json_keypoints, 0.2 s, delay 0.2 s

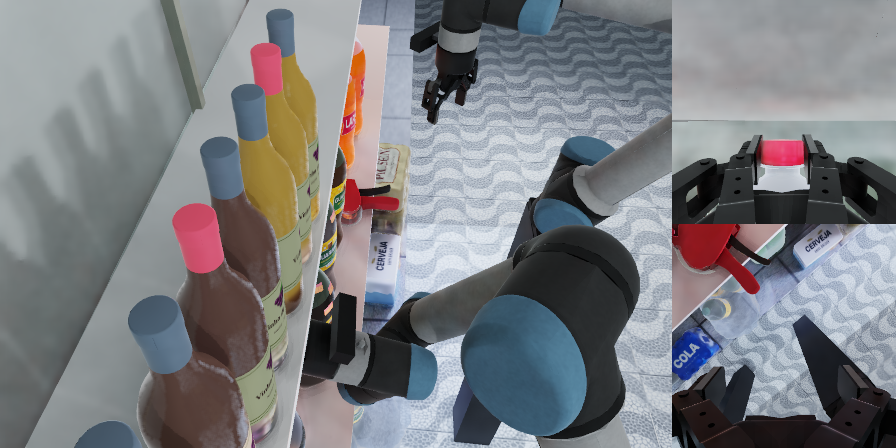R 322 -348 308, -1 -1 -100, -64 -77 2, 85. L 637 250 361, 93 6 36, 6 -100 0, 30. Camera 447 626 982, 8 -68 -73, -99 -11 0
{"right": {"points": [323.6, -346.8, 428.4, 355.6, -308.1, 307.4, 288.3, -388.6, 309.4]}, "left": {"points": [524.8, 243.5, 317.4, 638.0, 225.3, 360.5, 635.0, 275.0, 360.7]}}

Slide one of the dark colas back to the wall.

{"right": {"points": [323.6, -346.8, 428.3, 355.6, -308.1, 307.3, 288.2, -388.6, 309.4]}, "left": {"points": [554.4, 243.7, 316.0, 666.9, 238.2, 358.5, 666.1, 258.3, 358.5]}}
